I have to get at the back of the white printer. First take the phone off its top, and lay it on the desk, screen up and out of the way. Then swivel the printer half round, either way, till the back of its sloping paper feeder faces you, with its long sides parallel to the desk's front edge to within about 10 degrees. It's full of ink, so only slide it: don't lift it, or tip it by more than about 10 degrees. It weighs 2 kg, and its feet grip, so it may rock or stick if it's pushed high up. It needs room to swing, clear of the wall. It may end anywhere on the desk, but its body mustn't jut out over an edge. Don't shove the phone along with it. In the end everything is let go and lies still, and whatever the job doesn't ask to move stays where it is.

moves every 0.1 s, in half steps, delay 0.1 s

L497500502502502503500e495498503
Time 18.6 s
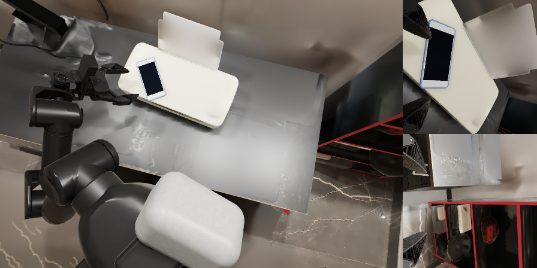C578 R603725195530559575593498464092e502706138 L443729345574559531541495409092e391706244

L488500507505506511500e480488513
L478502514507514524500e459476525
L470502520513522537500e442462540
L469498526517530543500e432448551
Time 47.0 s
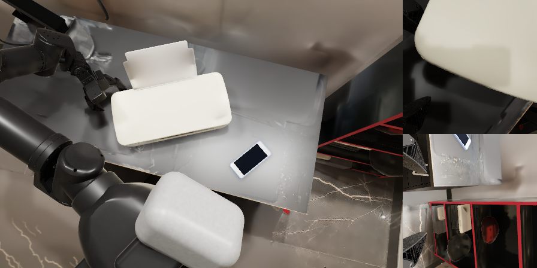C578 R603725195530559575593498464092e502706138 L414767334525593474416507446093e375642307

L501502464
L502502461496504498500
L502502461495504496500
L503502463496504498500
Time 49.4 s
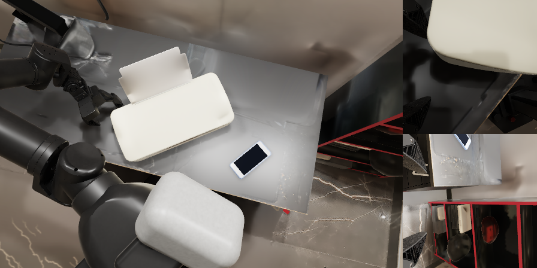C578 R603725195530559575593498464092e502706138 L411765320526592471415508449093e371637301

L481480519
L481480519
L486484516
L495490510
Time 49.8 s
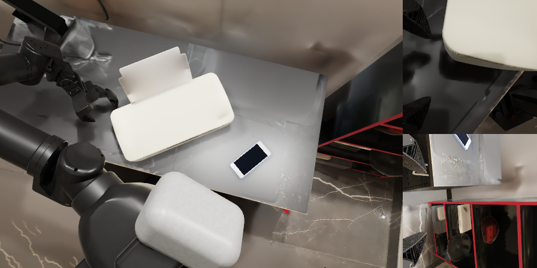C578 R603725195530559575593498464092e502706138 L407761323526592471415508449093e371635300

L499496505
hold
hold
hold
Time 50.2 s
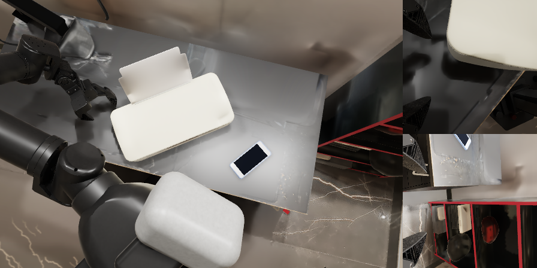C578 R603725195530559575593498464092e502706138 L407761324526592471415508448093e370635300

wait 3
L506494510503500498500e499496498
L522480543515504493500e501488497
L544456583531510486500e501478495
L565428615541516479500e503468493
L581400633549522477500e505462492
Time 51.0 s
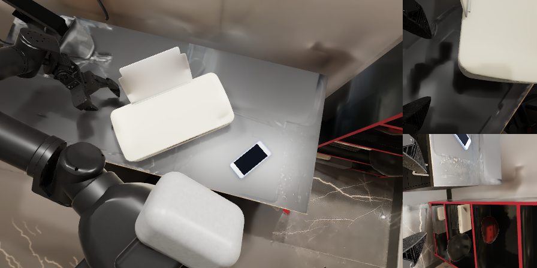C578 R603725195530559575593498464092e502706138 L415753339534593488413526457093e371631299

L595376636555526476500e506456491
L603356622557532475500e510450489
L604346601554536477500e513450490
L600350575547536481500e514454492
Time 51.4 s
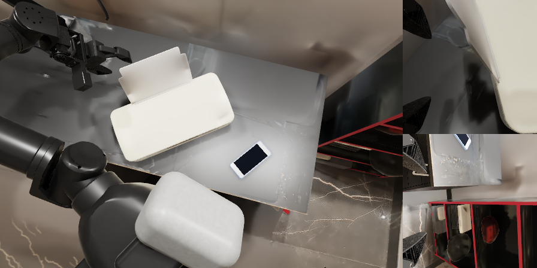C578 R603725195530559575593498464092e502706138 L435725365551585514415553493093e372622297

L589368549540532485500e514460492
L569400526530526491500e510468494
L542440512518516496500e507480496
L518476503508508498500e504492500
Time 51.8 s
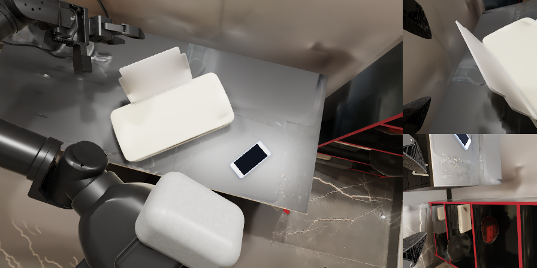C578 R603725195530559575593498464092e502706138 L450703372561576522421558520093e374616296

L503498498
hold
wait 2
L505504497501504502500e503500505
L521504496507514503500e508502514
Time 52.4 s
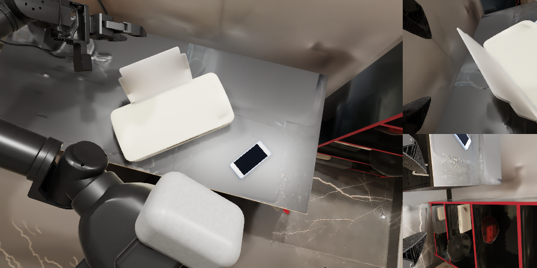C578 R603725195530559575593498464092e502706138 L450703372561576522421557522093e375615297

L542504493512528504500e513504525
L560506487518540506500e518508533
L570508481520548506500e521512539
L577508476521554504500e523514542
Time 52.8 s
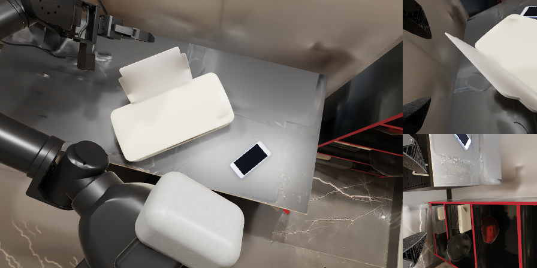C578 R603725195530559575593498464092e502706138 L460704370563577515428549549093e378617302

L578508474521556504500e525518541
L572508472521552504500e523520538
L563506473518548503500e520520532
L552504478514540501500e517520527
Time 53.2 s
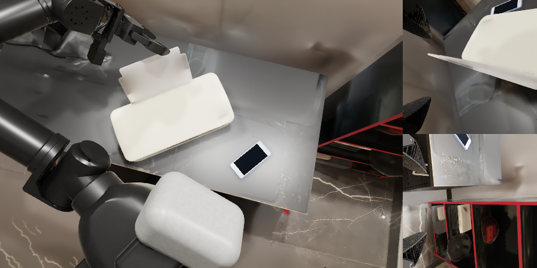C578 R603725195530559575593498464092e502706138 L473706365563577502452537580093e382620309

L539502483512530500500e511516519
L523502488507518500500e506510510
L511500495502506499500e503504505
L505500497
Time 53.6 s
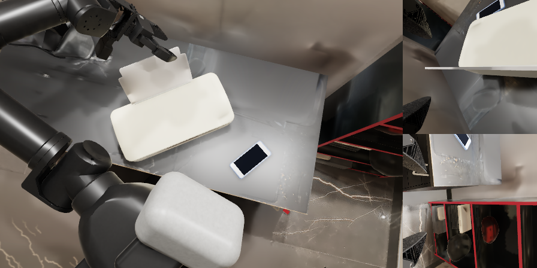C578 R603725195530559575593498464092e502706138 L478707363563578498464532588093e384622312

hold
hold
hold
hold
L501512497500500500460
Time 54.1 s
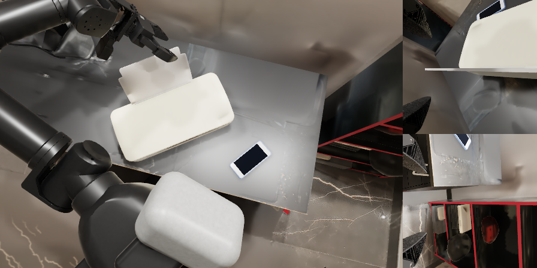C578 R603725195530559575593498464092e502706138 L478707363563577497464532587093e384623312

L502524496500500500460
L502530492500500500460
L504530491500500500475
L502524492498500501490
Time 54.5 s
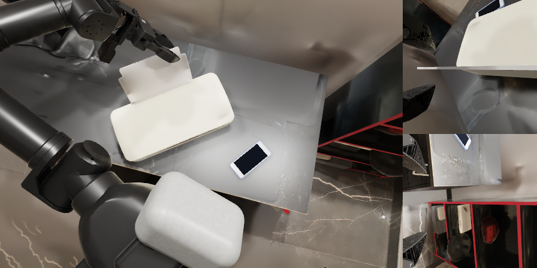C578 R603725195530559575593498464092e502706138 L479712362563577498464532587050e384624313

L502510496498500501460
L500504500500500500460
L499500503502500499462
L498500501500500500480
